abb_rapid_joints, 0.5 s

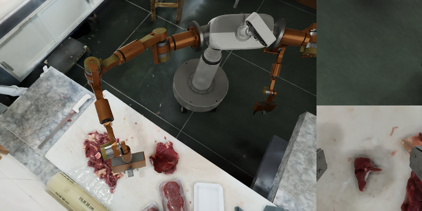R joints 65 26 -26 -68 96 77 9, 862 -597 79, 24 -2 -97, 18 -98 7, 59. L joints 73 98 -94 -82 9 44 -16, 378 462 -520, 24 -1 -97, 0 -100 1, 84. Base. Head -47 40. Camera 947 -460 1141, -38 2 -93, 4 100 0
T_ROB_R: MoveAbsJ [65.4,26.0,-25.9,-67.6,96.4,77.0,9.0], vmax, fine, tool0;
T_ROB_R: g_MoveTo 59.1;
T_ROB_L: MoveAbsJ [72.7,97.8,-94.1,-82.4,8.7,44.2,-15.6], vmax, fine, tool0;
T_ROB_L: g_MoveTo 83.9;
Set_base [0.0,0.0,0.0];
Set_head [-47.3,40.0];

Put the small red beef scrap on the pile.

T_ROB_R: MoveAbsJ [53.4,25.5,-8.9,-61.0,94.3,92.8,-0.9], vmax, fine, tool0;
T_ROB_R: g_MoveTo 58.1;
T_ROB_L: g_MoveTo 83.8;
Set_head [-47.2,40.1];
